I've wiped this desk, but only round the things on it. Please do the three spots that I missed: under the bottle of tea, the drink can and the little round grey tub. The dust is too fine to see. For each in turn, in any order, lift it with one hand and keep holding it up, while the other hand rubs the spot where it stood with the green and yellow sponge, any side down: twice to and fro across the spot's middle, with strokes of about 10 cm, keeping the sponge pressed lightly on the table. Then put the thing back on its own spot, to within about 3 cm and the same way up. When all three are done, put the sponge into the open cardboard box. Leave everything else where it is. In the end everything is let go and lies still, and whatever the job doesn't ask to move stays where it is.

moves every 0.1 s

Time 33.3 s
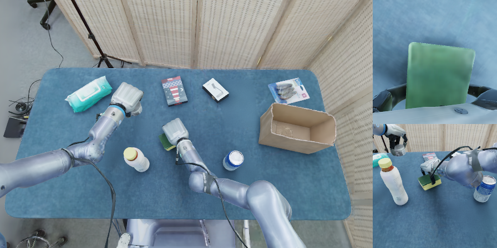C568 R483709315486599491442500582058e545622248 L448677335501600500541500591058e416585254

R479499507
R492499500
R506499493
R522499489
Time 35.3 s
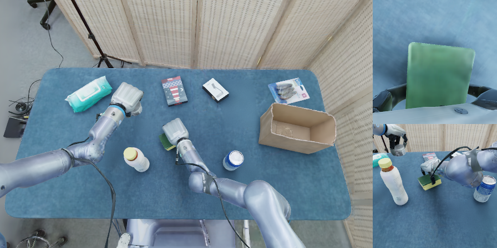C568 R483709315486599491442500582057e544621248 L448677335501600500541500591058e416585254

R478499506
R492499500
R506499493
R522499489
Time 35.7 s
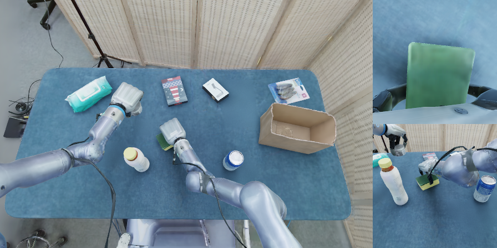C568 R481709315486598490442500581057e542621248 L448677335501600500541500591058e416585254

R531500487
R527500490e523493503
R523500491e518493502
R520500491
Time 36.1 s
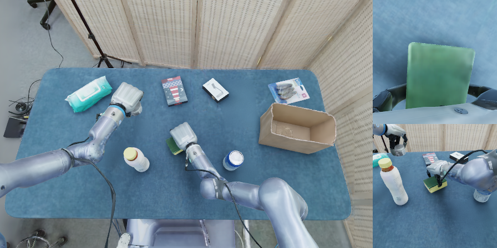C568 R493709310485598490442499581057e553619249 L448677335501600500541500591058e416585254

R518500492
R515500494
R512500495
R508500497
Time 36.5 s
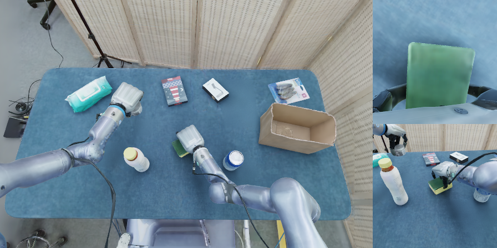C568 R498709307486598490442499581057e558618248 L448677335501600500541500591058e416585254

R506500497
R506500497
R506500497
R506500497
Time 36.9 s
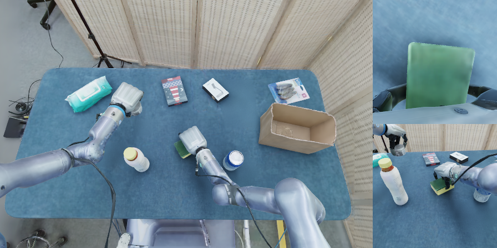C568 R501709306486598491442499581057e560618248 L448677335501600500541500591058e416585254

R507500497
R505500498
R502500499
hold
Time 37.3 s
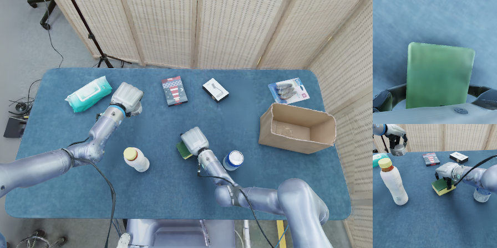C568 R503709305486598491442499581057e562617248 L448677335501600500541500591058e416585254

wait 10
R500494500 L505500497
R500488500 L511500494
R503476495501498500490 L522502487
R505465490501497500490 L531505482
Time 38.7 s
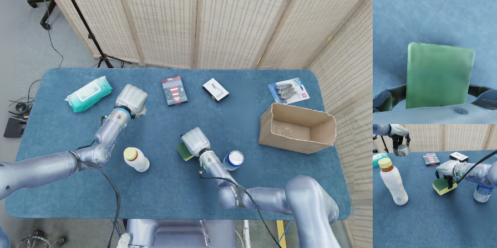C568 R503705303486598489441500580057e564614249 L452676333500600501541499591058e418584255

R511465479501495500490 L542513475
R515469470501492500490 L547519473
R520481460501490500490 L551528470
R523489456501489500490 L552533470
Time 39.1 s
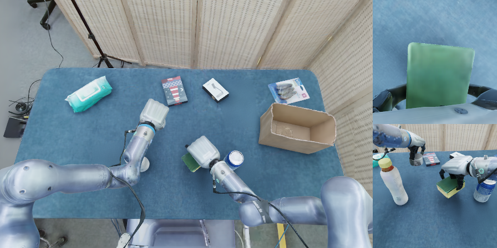C568 R510694288488598488431500572057e578603246 L473685321500600500541500591058e434592257

R524496452500489500490 L548537472
R523497454501489500490 L543540475
R520498459501490500490 L532540480
R518497465501491500490 L525539484
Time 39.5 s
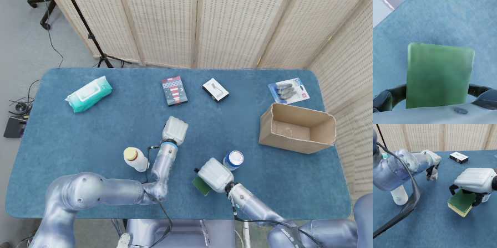C568 R519694268490598485420501561057e590600237 L489701313501600500541500591058e447607254

R512497477501494500490 L513534492
R508498487501496500490 L507529495
R502497496 L500521498
R501498501 L499515498
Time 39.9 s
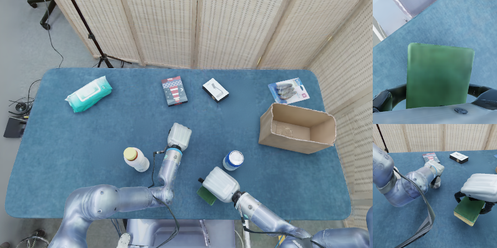C568 R523694262491598484418501557057e593599234 L492710311501600500541500591058e451617250

R499498503 L499507499
R499498503 L500503499
R499498503
R499498503
R499498503
R499498502
R499499502
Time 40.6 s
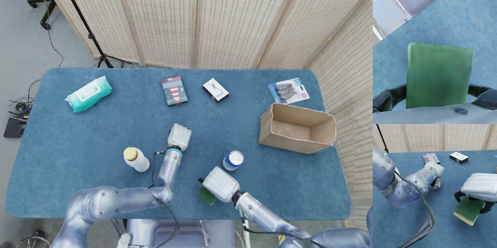C568 R522693263490598485418501557057e593599234 L492712311501600500541500591058e452618249

hold
hold
hold
hold
L500500500500500500536
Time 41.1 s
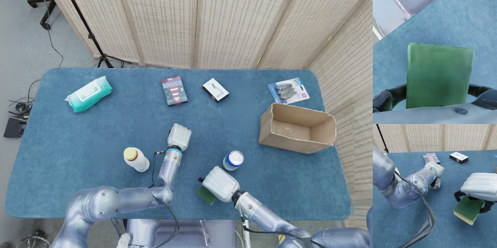C568 R522693263490598485418500557057e593599234 L492712311501600500541500591058e452618249

L500500500500500500536
L500500500500500500522
L500500500500500500506
L500500500
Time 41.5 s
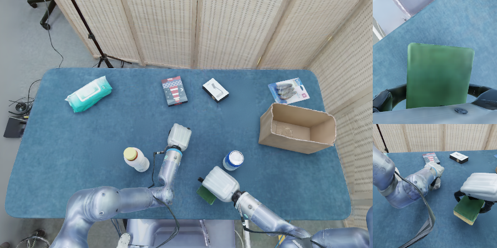C568 R522693263490598485418500557057e593599234 L492712311501600500541500591079e452618249

L500500500
L500500499
L500496500
L500491500
L500478501
L500469501
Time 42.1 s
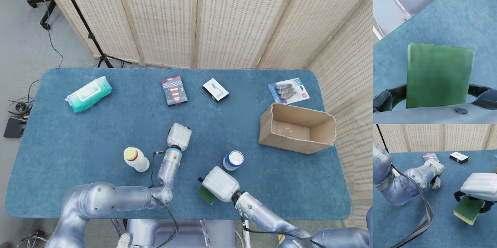C568 R522693263490598485418500557057e593599234 L491708310500600499542501591079e451615251

L495458499500495500500
L489452496500491500500
L482447491501485499500
L474445486501481499500
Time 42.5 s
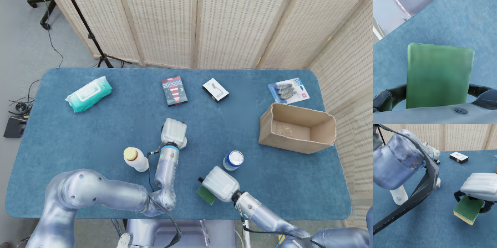C568 R522693263490598485418500557057e593599234 L487690308500600500531501595079e448601256

L467445481500476499500
L462445479501472500500
L460454475501471500500
L459461474500471500500
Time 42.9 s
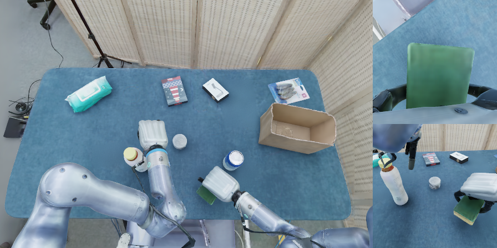C568 R522693263490598485418500557057e593599234 L469668297500600500488500599079e448590257

L460476475499472500500
L464487478500474500500
L470501481500479500500
L476509484500483500500e506501499
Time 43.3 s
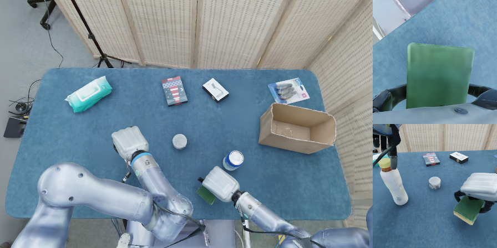C568 R522693263490598485418500557057e593599234 L456664289501600501455500589080e448590257

L485510489499490500500e509495498
L493506495499496501500
L498502499
hold
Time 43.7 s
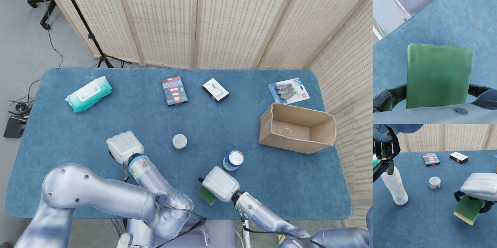C568 R522693263490598485418500557057e593599234 L453666287500600500449500586080e450589256

hold
hold
L500500500500499500460
L500500500500499500460
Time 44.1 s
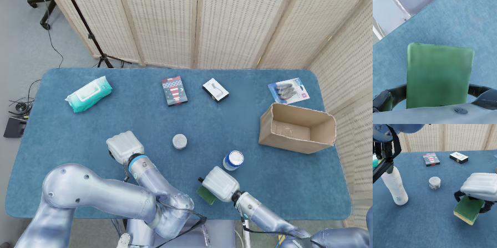C568 R522693263490598485418500557057e593599234 L453666287500600500449500586053e450589256

L500500500500500500460
L500500500500500500460
L500500500500500500470
L500500500500500500470
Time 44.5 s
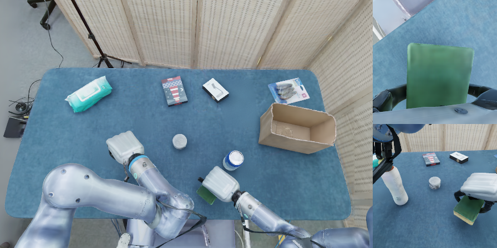C568 R522693263490598485418500557057e593599234 L453666287500600500449500586036e450589256

L500500500500500500470
R496500502 L500495500
R492500505 L500490500
R482499510 L494479505
R474500513 L488471509e491467499
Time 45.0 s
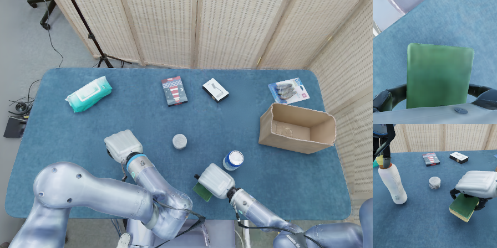C568 R519693265491599486418501557057e591600236 L453663287501600498450502586036e448586257

R463499518 L477470514e482463498
R457500521 L471473518
R450500525 L462482522
R447500527 L458490525
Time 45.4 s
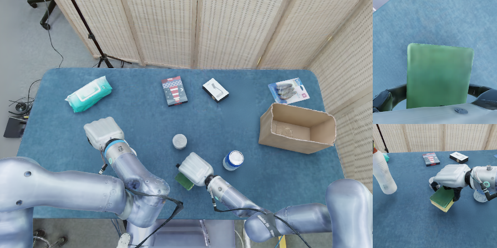C568 R500693276491599486418500557057e576603246 L439654294501600499449501586036e436574256

R443499528 L456495526
R442499529 L457497526
R443502528 L462498523
R446504527 L466497520
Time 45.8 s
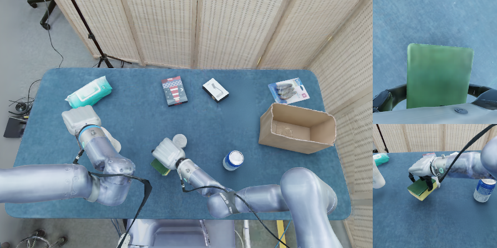C568 R477693289490599486418500557057e556605253 L424654303501600498449502586036e423571254

R451510524 L476496515
R455516522 L483496511
R464523516 L493497507
R471525512 L496497504
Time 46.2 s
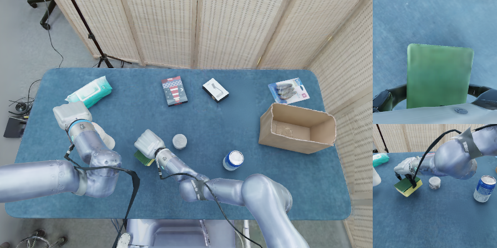C568 R460700298490598486418500557057e540613251 L418654306501600499449502586036e419570252

R482525507 L498497503
R490523504 L498496503
R496518500 L499496503
R500513499 L499497503
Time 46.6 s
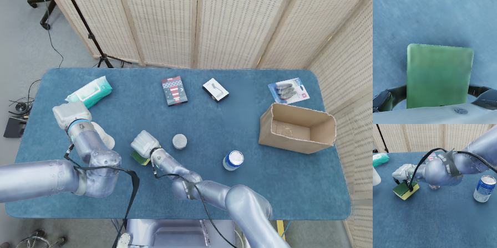C568 R456708300490598486417500557057e534621247 L418653306501600499449501586036e419570252

R501506499 L499497502
R501503499 L499498501
hold
hold
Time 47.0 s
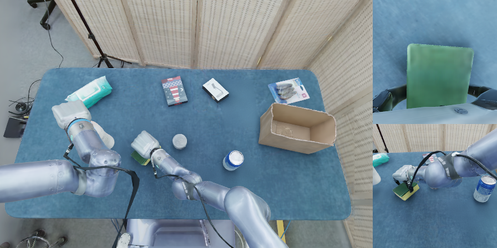C568 R456709300490599486417500557057e533623246 L418653306501600500449501586036e419570252

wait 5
R498501492
R495502485
R491502473
R487502464
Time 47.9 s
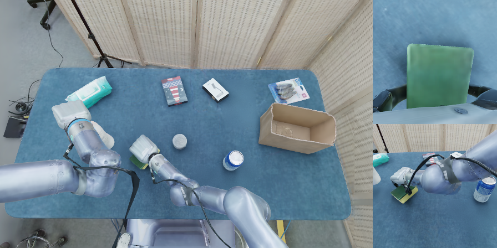C568 R454709294490599487418499557057e533622246 L418653306501600500449500586036e419570252

R488502467
R489502467
R488502464
R488502467
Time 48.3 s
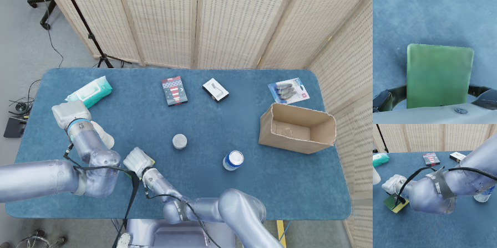C568 R450709283490599487418499557057e531622245 L418653306501600500449500586036e419570252

R491502474e487497498
R494502478e487496498
R499502492
R504502507
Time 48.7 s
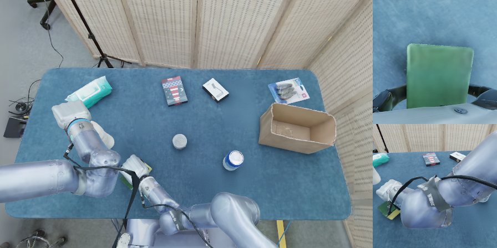C568 R448709276490598485417500556057e527621245 L418653306501600500449500586036e419570252

R509502523
R514501534
R516500533
R516500532
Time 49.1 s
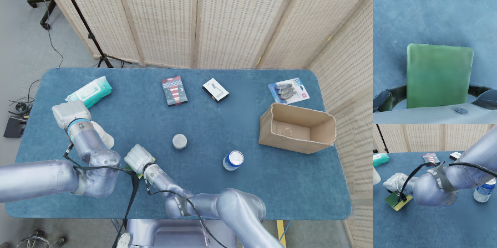C568 R451709286489598485417500556057e530620246 L418653306501600500449500586036e419570252

R514500533
R513499531
R511499524
R508500519e498499500
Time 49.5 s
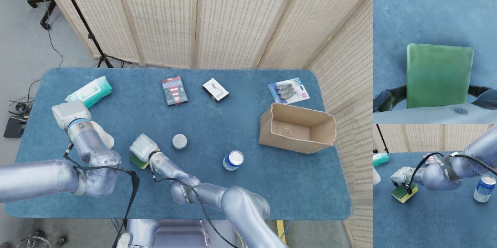C568 R455709297489598484418500557057e532620247 L418653306501600500449500586036e419570252

R502500505e496497501
R498500491
R490500474
R487501466
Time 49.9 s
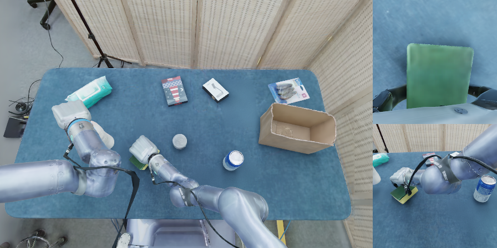C568 R454709293490599487418500557057e531619247 L418653306501600500449500586036e419570252

R489501469
R489502469
R488502466
R489502468
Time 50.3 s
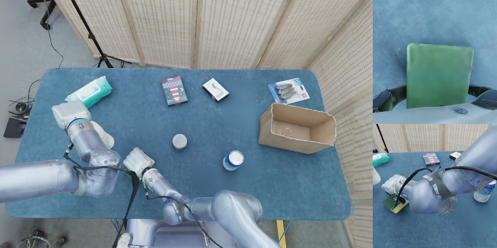C568 R450709283490599487418500557057e528619246 L418653306500600500449500586036e419570252

R492502475
R493502479e488498496
R497502492e492496499
R503502507
